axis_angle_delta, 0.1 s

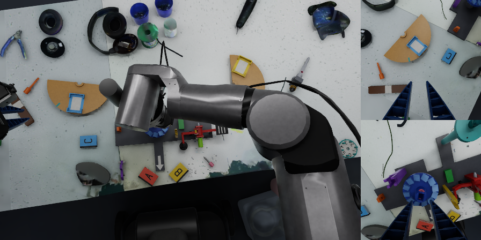R 366 9 109, -1 0 -100, -30 -95 0, 31. L 416 364 178, 21 -35 -91, -86 -50 0, 25. Camera 241 -57 859, 17 -2 -99, -11 -99 0

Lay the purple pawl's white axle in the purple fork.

right position: 0.2 0.0 1.2; rotation: 0.26 -0.96 0.12 0.3; gripper: 3.0
left position: 0.0 0.0 0.0; gripper: 2.5
